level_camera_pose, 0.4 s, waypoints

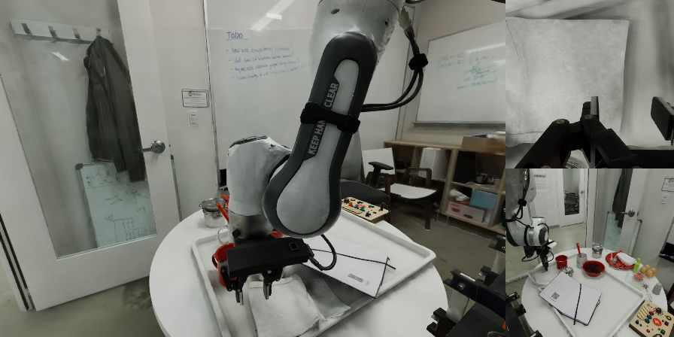R -10 378 361, 0 100 0, -97 0 -23, 50. Camera 442, -1 25 97, 100 3 0
R498594340500600500403500477050

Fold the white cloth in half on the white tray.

R498602339500600501402500478050
